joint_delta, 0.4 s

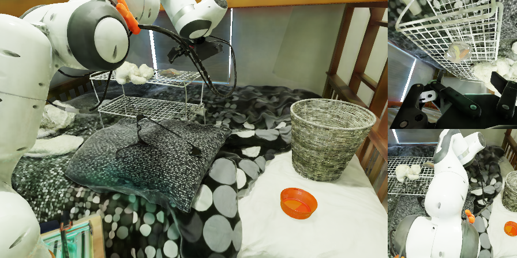R joints 33 32 3 -68 50 115 -97, 555 592 428, -18 76 -63, -92 -35 -16, 87. Camera 230 -347 621, 33 81 -49, 92 -40 -4

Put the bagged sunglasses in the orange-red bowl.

R500522506529483494526501
